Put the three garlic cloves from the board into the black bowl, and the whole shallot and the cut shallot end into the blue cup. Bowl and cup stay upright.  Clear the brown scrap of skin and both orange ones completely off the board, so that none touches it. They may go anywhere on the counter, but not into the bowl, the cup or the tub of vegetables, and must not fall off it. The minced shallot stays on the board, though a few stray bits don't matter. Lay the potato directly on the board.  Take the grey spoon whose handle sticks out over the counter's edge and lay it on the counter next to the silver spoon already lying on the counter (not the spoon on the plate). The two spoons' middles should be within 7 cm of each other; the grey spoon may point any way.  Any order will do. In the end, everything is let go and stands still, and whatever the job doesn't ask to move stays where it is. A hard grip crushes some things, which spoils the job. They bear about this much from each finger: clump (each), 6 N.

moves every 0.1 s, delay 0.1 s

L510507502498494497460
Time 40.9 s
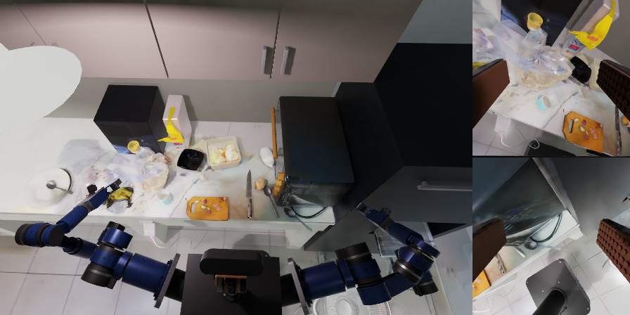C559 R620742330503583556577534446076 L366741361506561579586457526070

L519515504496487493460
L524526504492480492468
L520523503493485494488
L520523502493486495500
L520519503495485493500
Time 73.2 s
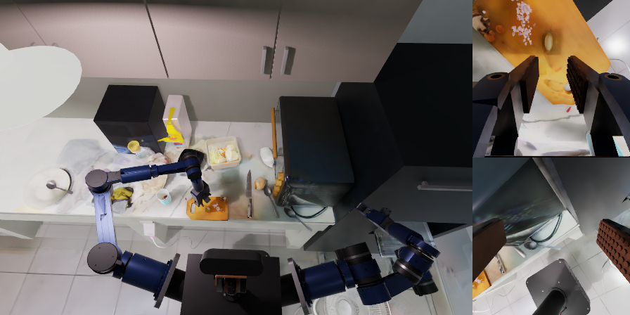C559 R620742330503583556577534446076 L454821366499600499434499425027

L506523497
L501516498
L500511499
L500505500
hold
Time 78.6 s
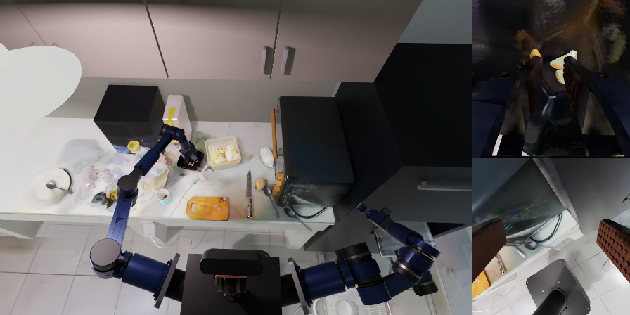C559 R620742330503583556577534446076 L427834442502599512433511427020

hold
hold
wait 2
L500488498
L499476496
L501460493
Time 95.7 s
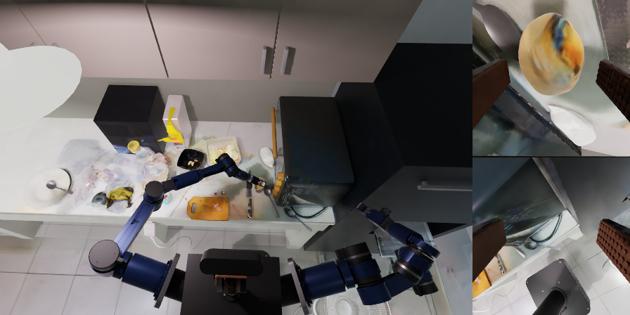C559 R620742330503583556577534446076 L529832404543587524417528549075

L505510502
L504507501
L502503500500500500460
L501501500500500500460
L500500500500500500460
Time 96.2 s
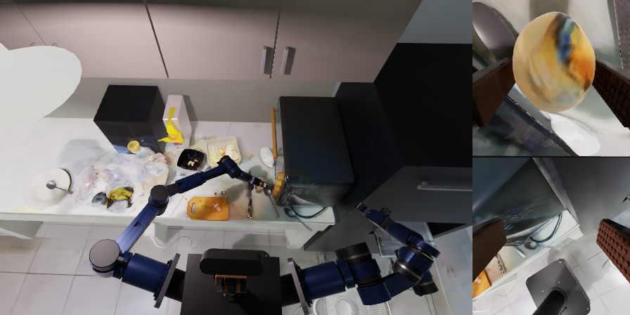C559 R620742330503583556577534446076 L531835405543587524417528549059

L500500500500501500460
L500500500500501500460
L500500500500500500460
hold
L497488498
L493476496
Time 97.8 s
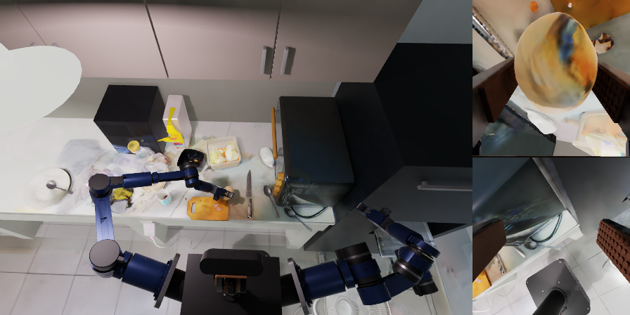C559 R620742330503583556577534446076 L479822382543587523418528550059

L443500475
L444501476
L453504481
L462507484
L475510489
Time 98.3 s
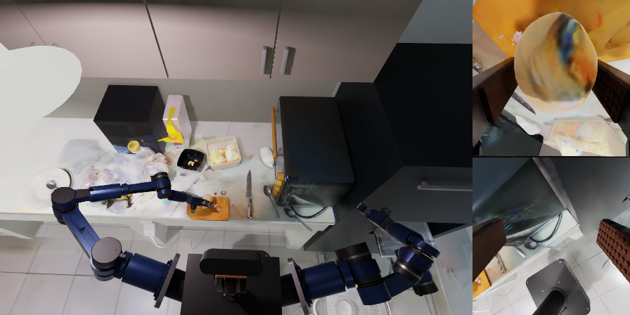C559 R620742330503583556577534446076 L451824370543587524417528549059

L483512494
L492511496
L497509498
L500505499
hold
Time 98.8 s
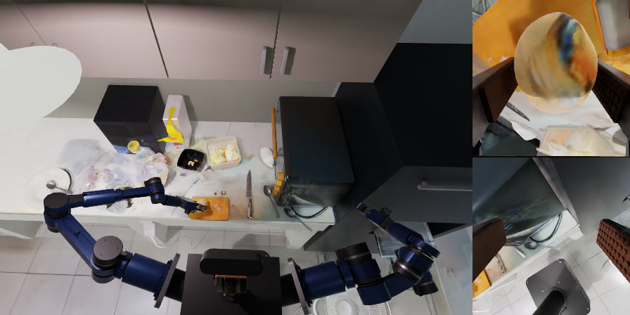C559 R620742330503583556577534446076 L449828368543587523418528550059

hold
hold
L501504501
L501509502
L501509501
L501507500
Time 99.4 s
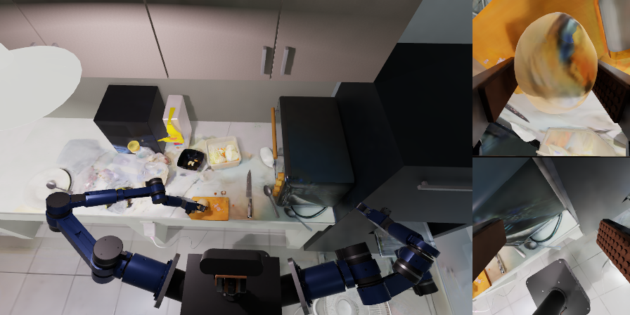C559 R620742330503583556577534446076 L449831369543587523418528550059

L501504500500500500519
L500501500500500500519
L500500500500500500517
L500500500500500500506
hold
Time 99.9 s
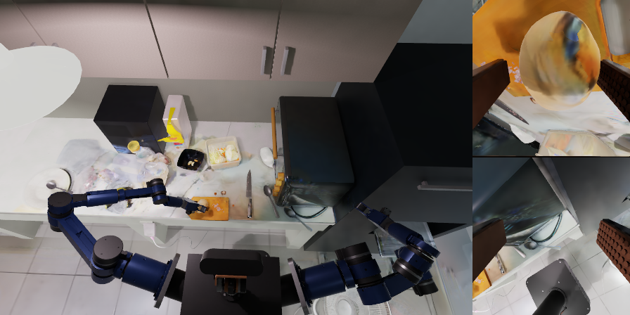C559 R620742330503583556577534446076 L449831369544587524418528550075

hold
R495510502496507505469 L495489496
R490521504491514511469 L489478493
R490535506487523514478 L486468492
R491545508485530516500 L485462491
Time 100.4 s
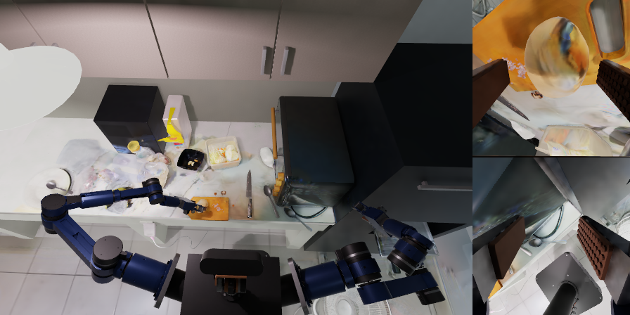C559 R616749333500588547558538428042 L445824367543587523417528549075

R495552507486532515500 L499470493502511503460
R494554508488533514500 L511478495504522506460
R493556507490533514500 L529484496505531508462
R491556507492531514500 L541488497506536510481
R490555505494530514500 L547490497506538510500
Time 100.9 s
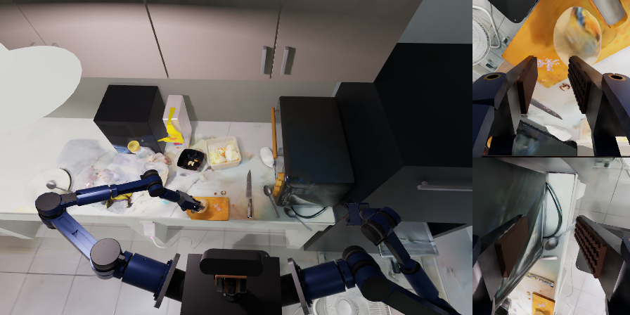C559 R611779342494594533485532406044 L456812362539592509451512587026

R490555502494530514500 L548493497505538510500
R492552500495529515500 L551494497505537510500
R493549500497528515500 L556493496505536510500
R497546498497527515500 L560494495505536510500
R496541499498524516500 L562496495505537510500
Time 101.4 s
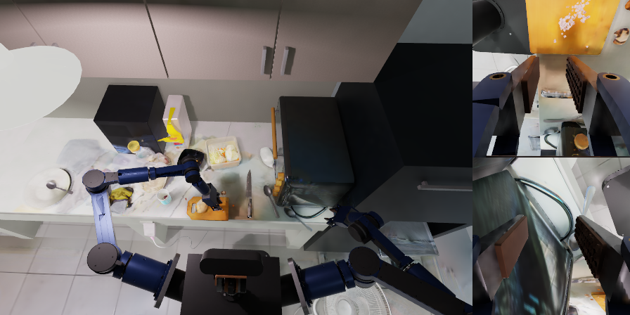C559 R606803346484591538431517430044 L485809360521598497520498598026

R499539495497522517500 L552498495505537511500
R498537492497521518500 L544500495506537511500
R498533490496520520500 L530502496505530508500
R496532486496517523500 L519503496503524507500
R496528486495517527500 L511503498502518505500
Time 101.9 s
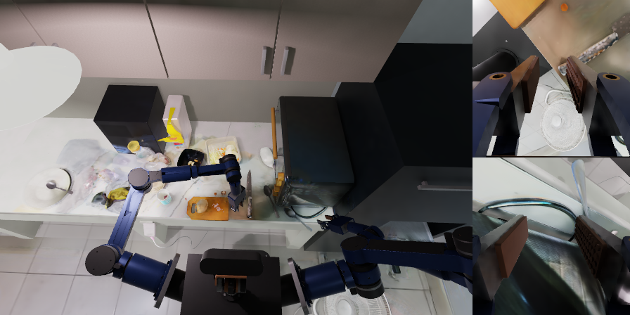C559 R605819346463581547410481462044 L501810357504600499571498571026

R497528478493514528500 L507503499502512503500
R500524480493515531500 L504505500501506502500
R500522481493516534500 L503506499
R503521482494516535500 L501504499
R505519485495516536500
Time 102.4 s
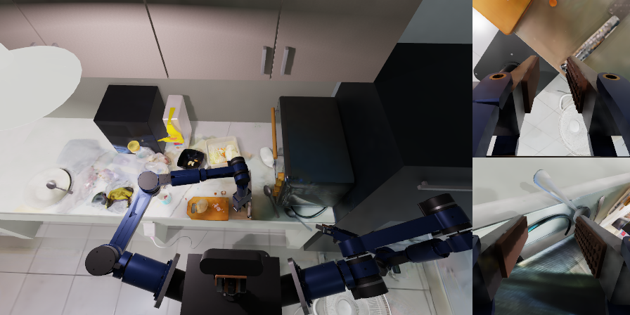C559 R605829339437555555428431487044 L503812357502600500576499564026

R504519488496515537500
R502519488497514538500
R497517489499511533500
R493514490500508528500
R493509492501505521500
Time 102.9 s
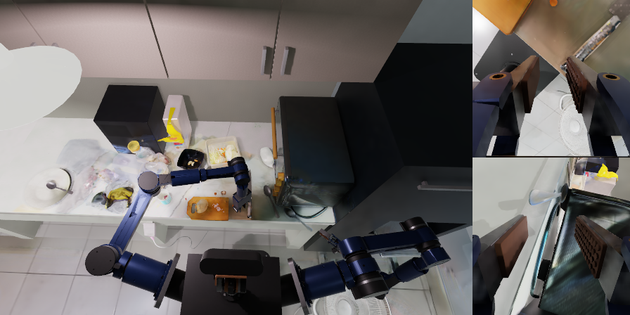C559 R606837334430511571484401499044 L503812356502600500576499564026

R493506493501503514500
R495503495500502510500
R494502495500502507500
R498501497500501503500
hold
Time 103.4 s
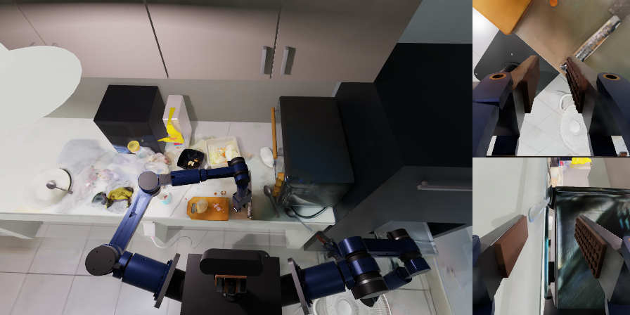C559 R602838331432497573501400498044 L503812356502600500576499564026

hold
hold
R495507504505500506500
R490513508509500512500
R479512512505500508500
R477505517
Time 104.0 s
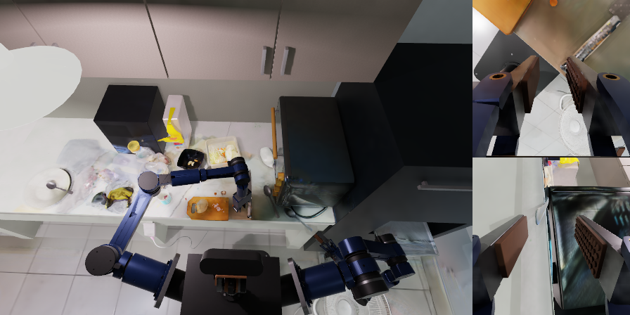C559 R598842334433485573512401491044 L503812356502600500576499564026

R484500516
R488498512
R494497506501500500460
R499496502501500500460
R500497500500500500469
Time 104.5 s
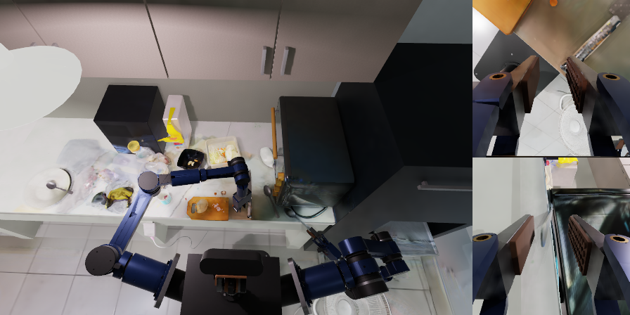C559 R593841339433484572512401490008 L503812356502600500576499564026

R500497500500500500489
R500498500
hold
hold
hold
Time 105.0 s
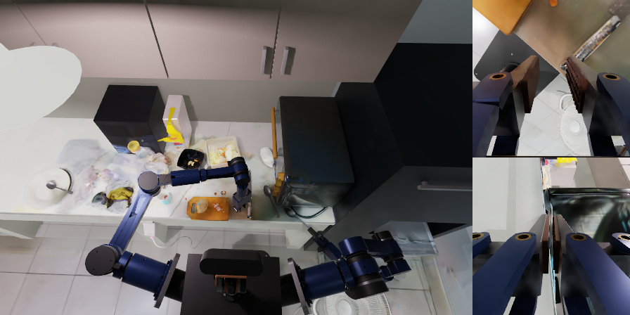C559 R594841339433484572512401489003 L503812356502600500576499564026

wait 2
R497487498
R494475495499501500499
R480466493499503500499
R465461492500504499499
R454474496499504499499
R442488500499504500499
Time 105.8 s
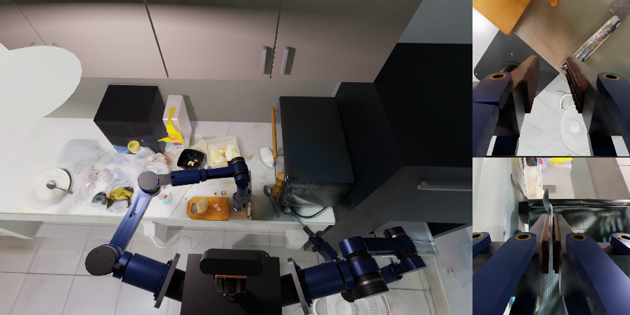C559 R579825337436486576509401489003 L503812356502600500576499564026

R439496502500503500499
R437498502499503501499
R437499502499503501499
R437498502499503501499
R437498502499503500499
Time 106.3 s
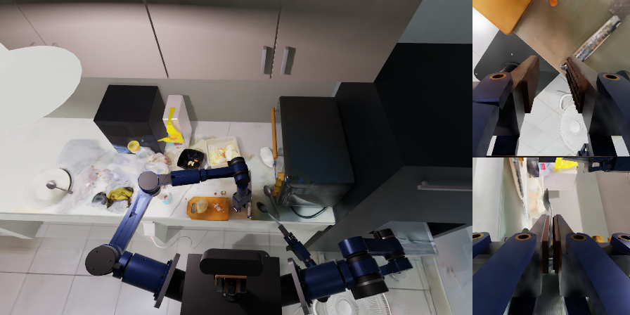C559 R545825339441488580507401490003 L503812356502600500576499564026

R438496504499503500499
R446496504500503501499
R456496503500503501499
R468496502
R478497502
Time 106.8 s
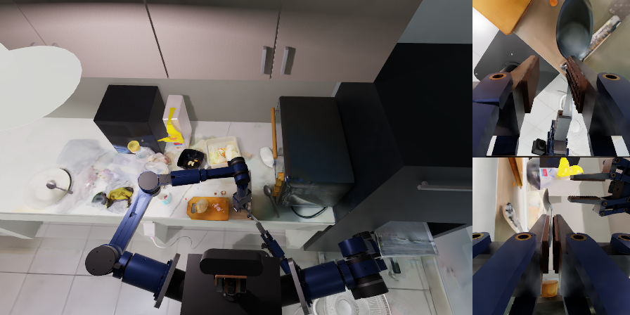C559 R518823342445488583507401490003 L503812356502600500576499564026

R485499502
R491500502
R495499501
hold
hold
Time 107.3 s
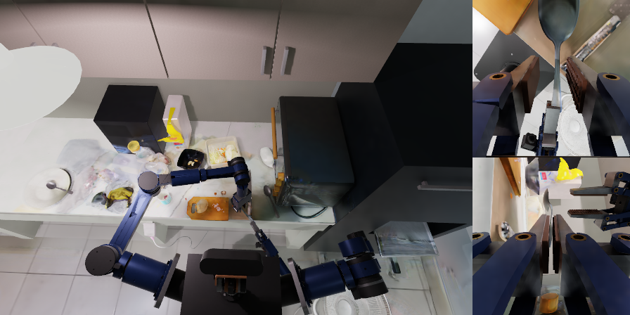C559 R515823343445488583507401490003 L503812356502600500576499564026

hold
L500508504
L500515509
L500516505
L500515501
L499511500
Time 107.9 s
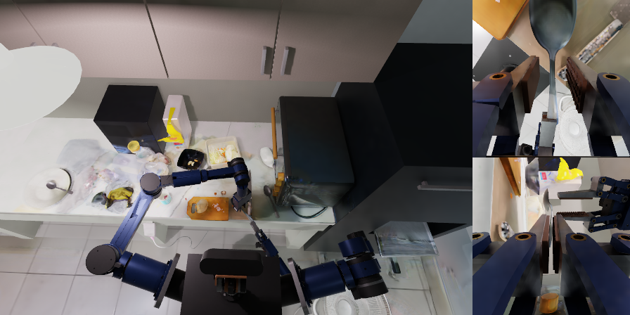C559 R515823343445488583507401490003 L503819359502600500576499564026

L499507499
L500504500500500500475
L500501500500500500475
L500500500500500500487
L500500500500500500491
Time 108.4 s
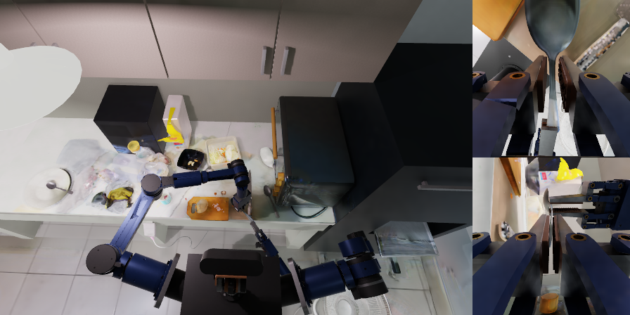C559 R515823343445488583507401490003 L503820359502600500576499564011

L500500500500500500491
L500500500500500500491
R500500500500501500540
R500500500500501500540
R500500500500500500534
R500500500500500500515
hold
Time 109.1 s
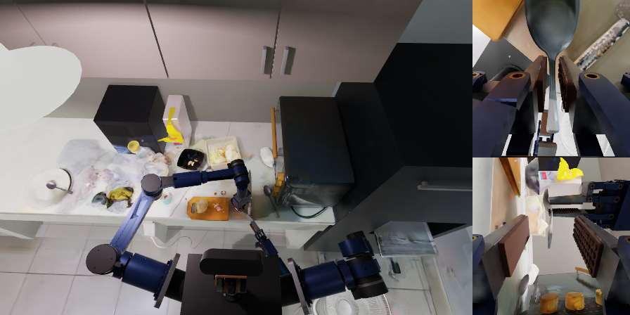C559 R515823343446488583507401490044 L503820359502600500577499564011

hold
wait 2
R508501488 L499497510501500499491
R516503476 L497495520502501498491
R522506469 L519497524505503494491
R525507465 L541500525508505489491
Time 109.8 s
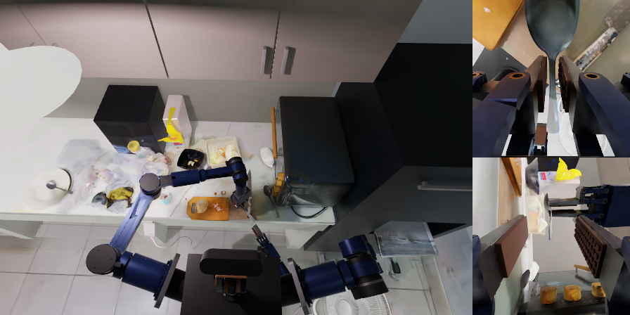C559 R520824334446487583507401490044 L506819366507600504577492563011

R519506472 L551503523509506488491
R514504480 L555506522509505489491
R507502490 L544512517508505490491
R502501498 L534517511507505490491
L519517506504502495491
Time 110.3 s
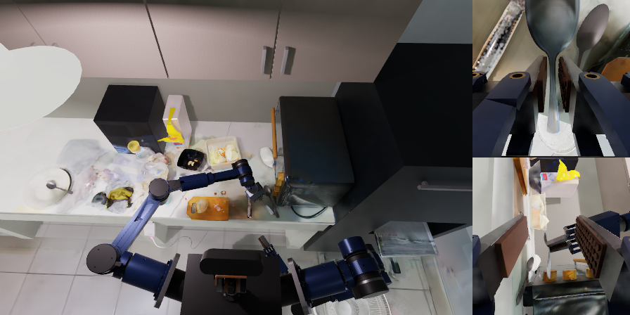C559 R526826325446488583507401490044 L532823376530594517579466551011

L508517502
L504513501
L501510499
L500505500
hold
